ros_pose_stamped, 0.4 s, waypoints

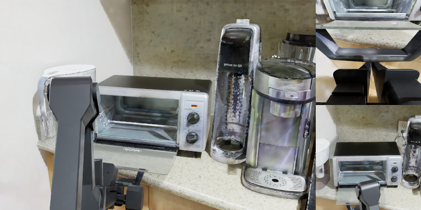R 402 82 -30, 93 1 -37, 1 -100 1, 0. Camera -254 -199 450, 92 23 -31, 24 -97 0
pose: {position: {x: 0.4019, y: 0.0823, z: -0.0297}, orientation: {x: -0.828, y: -0.008, z: -0.560, w: 0.001}}
gripper: {position: 0.0000}

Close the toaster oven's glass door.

pose: {position: {x: 0.3933, y: 0.0834, z: 0.0308}, orientation: {x: -0.798, y: -0.006, z: -0.602, w: 0.003}}
